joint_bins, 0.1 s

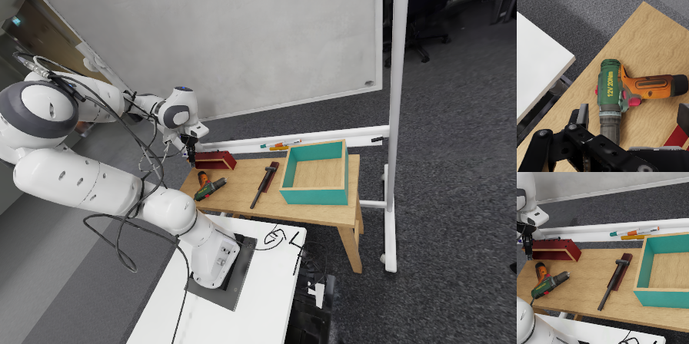R joints -7 -15 25 -150 40 116 43, 307 211 177, -33 41 -85, 79 61 -2, 88. Camera -149 -564 700, 51 51 -69, 30 -86 -41

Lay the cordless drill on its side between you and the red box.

done
